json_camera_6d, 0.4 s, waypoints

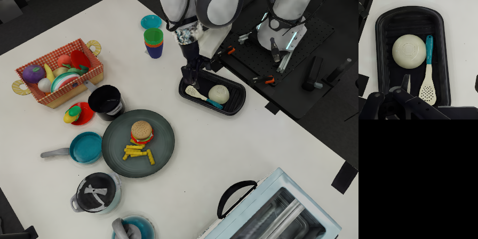R 82 -139 785, 31 61 73, -51 76 -41, 88. Camera 769, 0 -45 -89
{"arm": {"position": [0.082, -0.139, 0.785], "rotation": [0.804, 0.242, -0.543, -0.507, 0.757, -0.412], "gripper": 0.088}}

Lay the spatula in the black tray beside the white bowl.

{"arm": {"position": [0.090, -0.146, 0.782], "rotation": [0.798, 0.258, -0.545, -0.510, 0.772, -0.381], "gripper": 0.088}}
